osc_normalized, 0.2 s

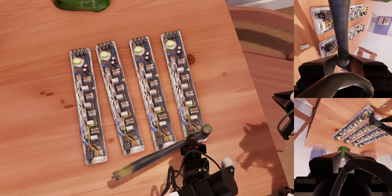R 240 -322 251, 58 41 -70, -57 82 1, 6. L 220 -132 93, 82 -21 -53, 54 -1 84, 27. Camera 29 30 1113, 31 -7 -95, -23 -97 0

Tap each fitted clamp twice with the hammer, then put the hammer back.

[0.000, 0.000, 0.000, 0.000, 0.000, 0.000, 0.85, 0.010, 0.008, 0.007, -0.016, 0.003, 0.008, 1.00]
